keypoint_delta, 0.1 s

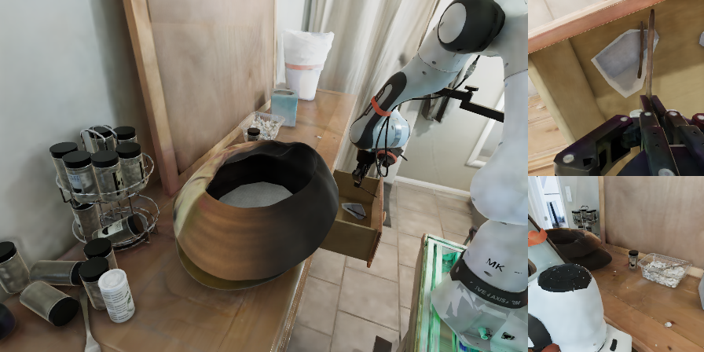R 407 620 969, 0 100 5, -63 4 -77, 5. Camera 789, 3 53 85, 100 -6 0

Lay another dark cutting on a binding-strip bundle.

R495571511500499501506500509
